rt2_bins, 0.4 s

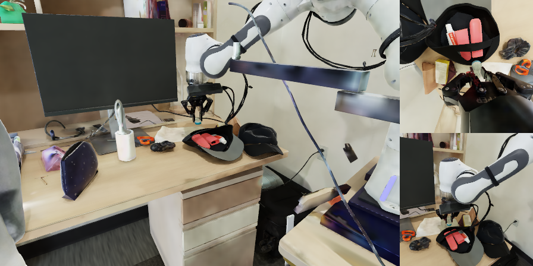R 703 94 111, 11 -10 -99, 41 91 -5, 28. Camera -75 752 446, 70 -61 -37, -65 -76 0

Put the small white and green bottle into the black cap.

0 90 154 122 122 136 158 255
